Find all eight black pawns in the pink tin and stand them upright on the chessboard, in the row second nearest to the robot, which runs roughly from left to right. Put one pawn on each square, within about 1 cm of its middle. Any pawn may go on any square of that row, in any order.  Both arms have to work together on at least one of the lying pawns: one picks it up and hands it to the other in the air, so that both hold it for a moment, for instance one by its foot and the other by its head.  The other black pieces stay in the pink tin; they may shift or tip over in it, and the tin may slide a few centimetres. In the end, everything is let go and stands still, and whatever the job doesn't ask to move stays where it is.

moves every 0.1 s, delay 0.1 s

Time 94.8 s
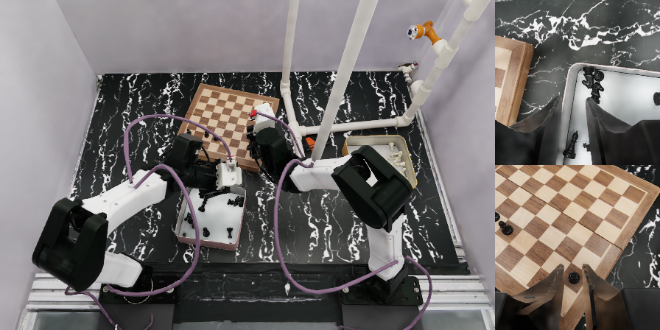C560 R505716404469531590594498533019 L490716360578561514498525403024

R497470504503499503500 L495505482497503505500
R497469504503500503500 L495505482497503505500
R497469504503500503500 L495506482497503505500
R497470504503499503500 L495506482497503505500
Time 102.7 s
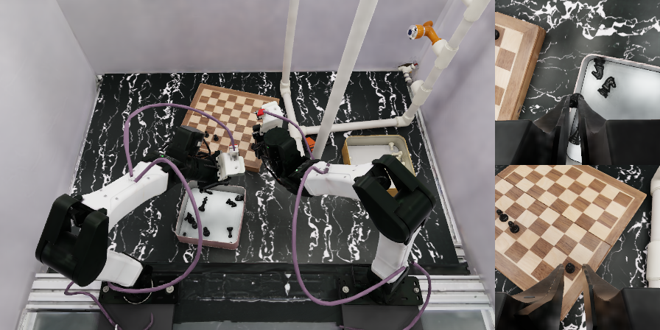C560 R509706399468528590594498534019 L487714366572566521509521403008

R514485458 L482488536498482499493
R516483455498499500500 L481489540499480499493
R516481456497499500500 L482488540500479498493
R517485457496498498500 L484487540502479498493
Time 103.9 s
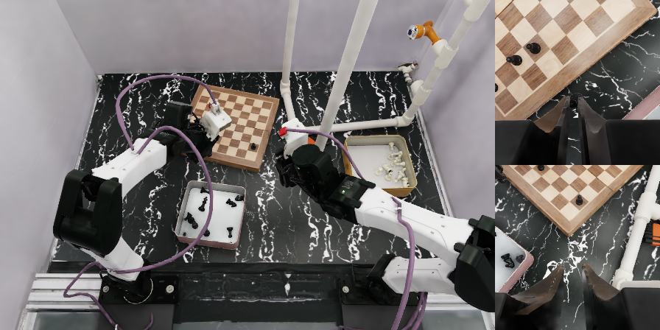C560 R521692366456548576586496551019 L473714394549570551562513423008

R509498471486485489500 L477486549504478498493
R511501470486486489500 L477489549505479498493
R511498470486486489500 L475490554505478498493
R510491468487486490500 L476501548505480498493
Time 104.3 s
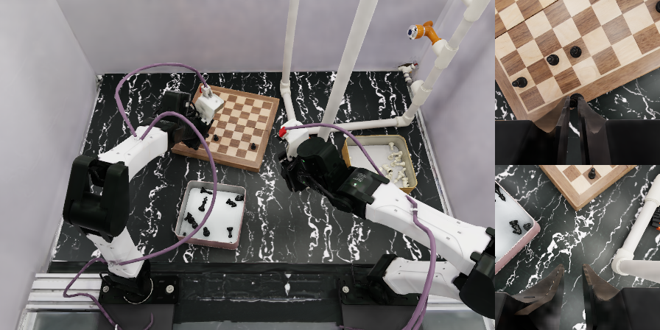C560 R525692359454561565579496561019 L467716405539571559576511436008

R510489468488486491500 L481506540505484499493
R511491469488487492500 L485507532506488499493
R511494471489489493500 L488504528506490499493
R509495478492492495500 L490496525507492499493
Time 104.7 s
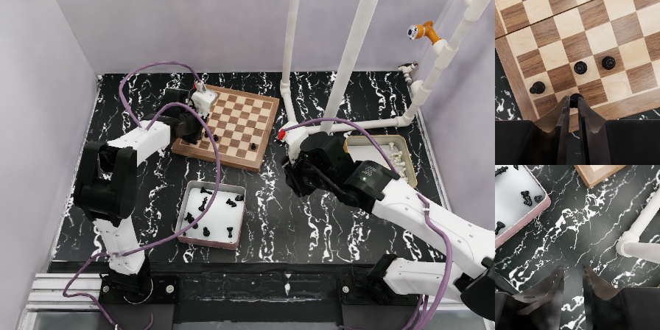C560 R527689352452569553572497569019 L464723412532573561583510445008

R508495480493493496500 L492494522508494499493
R507493482495494497500 L494494519508496499493
R506490483495494497500 L494495517507497499493
R505489485496494498500 L494499513506497500493
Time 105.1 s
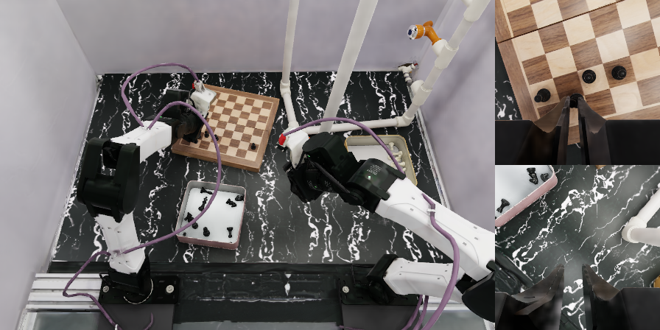C560 R529690348453574548569498572019 L463724414531571564584511447008

R504489485496494498500 L493503510504497500493
R504491485496495498500 L493504508504497500493
R504491485496495498500 L493505508503497500493
R503491487497495499500 L493502508503497500493
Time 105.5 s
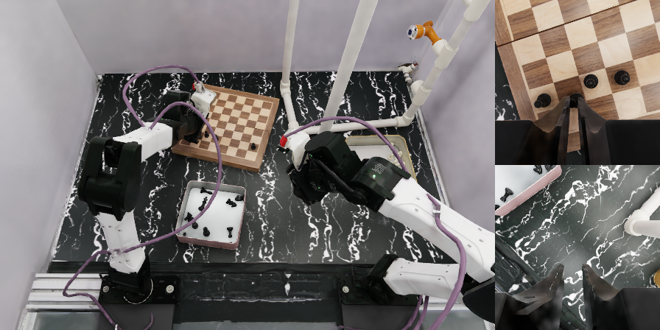C560 R530689346453576544568499574019 L463726415531570564584511448008

R501492490498496499500 L493499509504497500493
R500492492499496500500 L493497509504497500493
R499492493499497500500 L493496508504498500493
R498492494499497500500 L493495508503498500493
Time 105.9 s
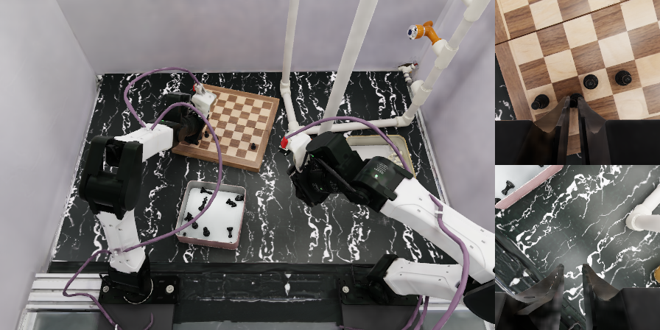C560 R531689345453577543567499574019 L463727415531570565585511448008

R498492494499497501500 L493496508503498500493
R498493495500497501500 L494496507503498500493
R498497495 L497497506
R499500496 L499497503
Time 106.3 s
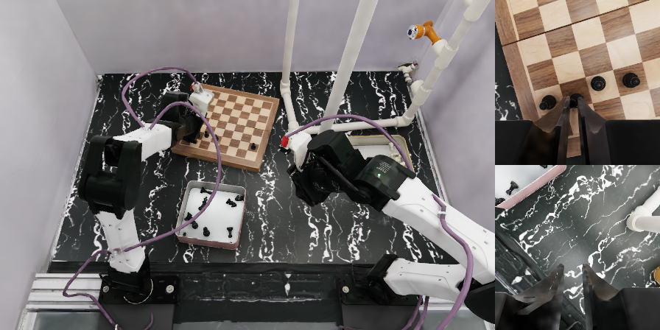C560 R531687344452577542565500576019 L462727417530568567585512450008

L500499501
hold
hold
hold
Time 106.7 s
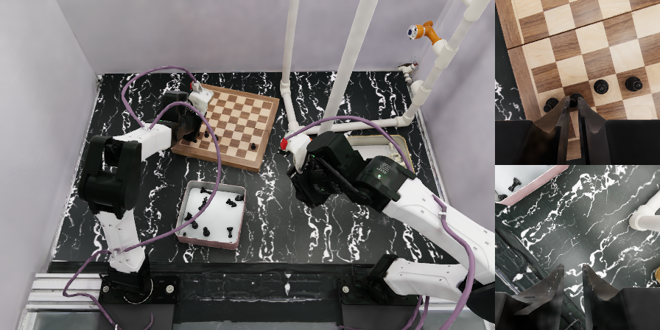C560 R530687343452577541565500576019 L462726417529568568586513450008

hold
R486505503501493500507 L500500499499500500514
R473512504503486499507 L500500499499500500511
R470513504503485499505 L500501499499500500510
R462517506504481500500 L501493499
R460518508506478501500 L502487499
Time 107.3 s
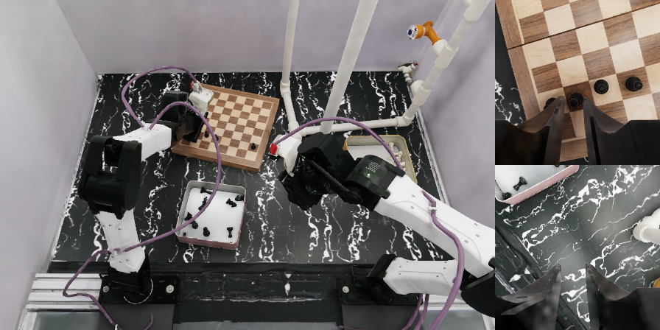C560 R525689343449578536555497584025 L462726417529568568586513450019

R457519508507474501500 L502476498
R456521507507471500500 L503464498
R459521506507470500500 L499452492501497499500
R460519505507469500500 L495445484502494499500
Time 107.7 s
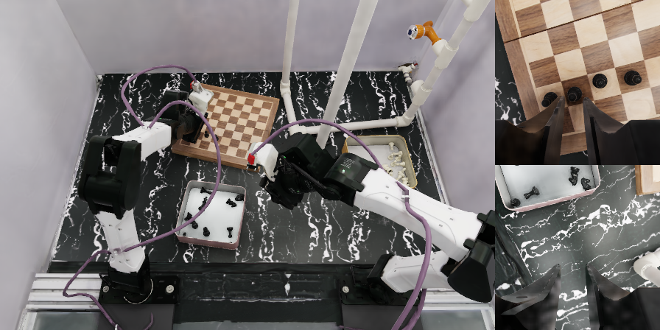C560 R514695345443578526532493594025 L461725416528571565586512450019

R461515505508469502500 L488448473501492498500
R461511505508468503500 L483456466500490498500
R462510504508468503500 L479472458497488497500
R463510503507468502500 L474486453494486497500
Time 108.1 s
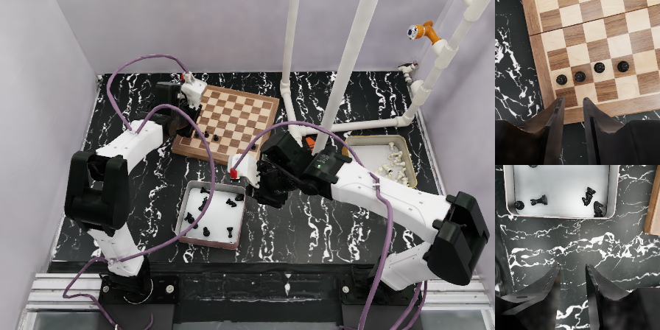C560 R505700347438577513505487599025 L458710409524568569590511457019

R464512502507468502500 L472491453493484497500
R466514501506468501500 L472490454493484497500
R467515500506468501500 L473488455494483497500
R468516499506468501500 L473487454494483497500
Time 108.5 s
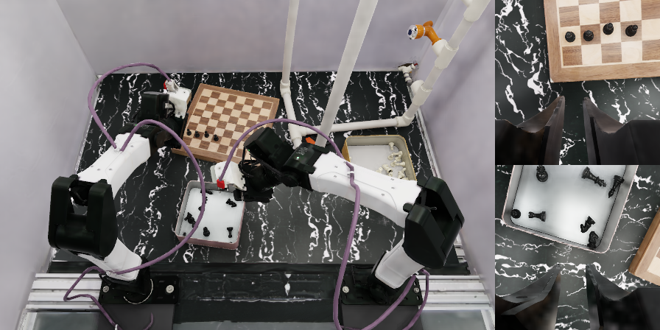C560 R495703349436577501477480595025 L449708396516571568595507470019

R469518496505467499500 L473489453493483497500
R471521494504467498500 L473491452493483497500
R469523494503467497500 L473492452493485497500
R470525493503468497500 L474494452493486498500
